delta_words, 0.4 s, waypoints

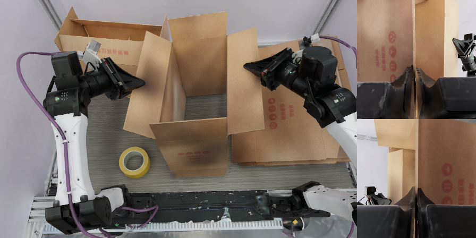R 175 578 473, -49 31 81, 42 90 -9, 3. L -142 583 435, 67 38 64, 49 -87 0, 3. Camera 963, -4 88 47, 100 5 0

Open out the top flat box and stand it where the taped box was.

R down 12 near 2 tipaway 1 ccw 2 tipright 3 close 3 L left 5 away 10 tipaway 2 tipright 1 close 3
